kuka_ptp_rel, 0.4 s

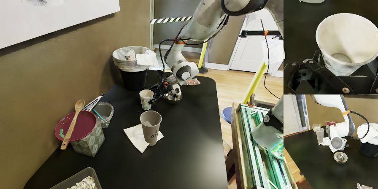R joints -18 42 -4 -119 114 134 23, 611 -124 69, 71 41 -58, 50 -86 0, 82. Camera 351 559 652, 33 -73 -60, -92 -39 -3

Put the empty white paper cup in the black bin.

PTP_REL {A1 0.95, A2 -4.84, A3 0.25, A4 -1.70, A5 -2.00, A6 1.89, A7 3.74}
GRIP(82.0)
